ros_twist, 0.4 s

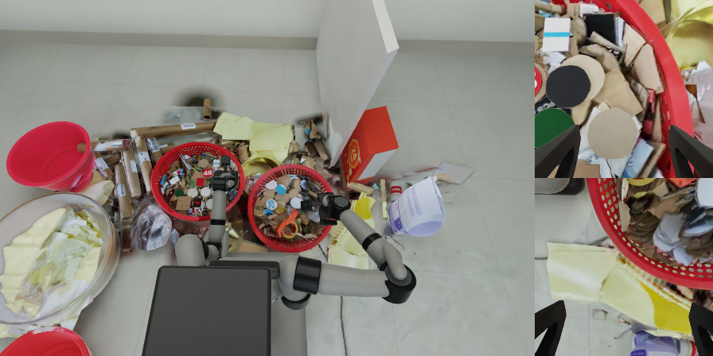R 295 -303 408, 1 0 -100, 100 1 1, 89. L 563 132 249, 61 -2 -79, -3 -100 1, 62. Camera -131 -49 1504, 48 -1 -88, 0 -100 2

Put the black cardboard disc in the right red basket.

right_twist: {linear: {x: 0.000, y: 0.000, z: 0.000}, angular: {x: 0.00, y: 0.00, z: 0.00}}
right_gripper: {position: 0.089}
left_twist: {linear: {x: 0.052, y: 0.091, z: -0.057}, angular: {x: 0.00, y: -0.01, z: 0.31}}
left_gripper: {position: 0.062}
